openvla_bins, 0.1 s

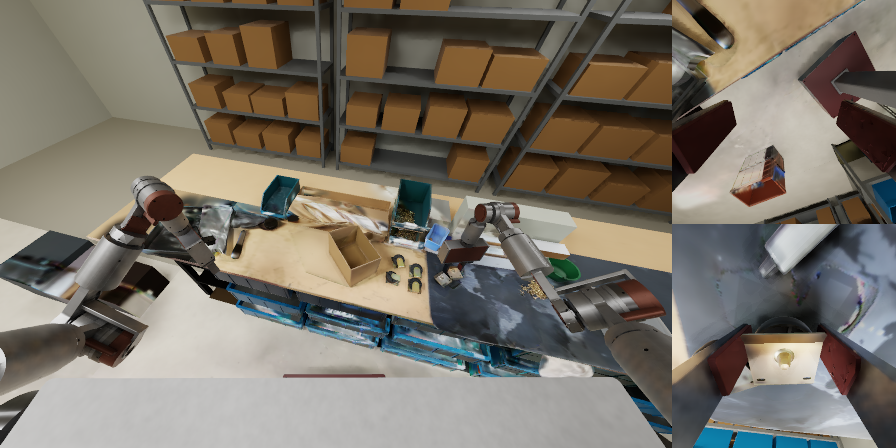R 472 187 922, 0 75 66, 99 -7 7, 51. L -414 122 736, 4 67 74, 72 49 -49, 84. Base. Camera 830, 1 -67 -74

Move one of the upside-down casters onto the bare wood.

129 125 124 128 128 128 30 128 128 128 128 128 128 255 128 128 128
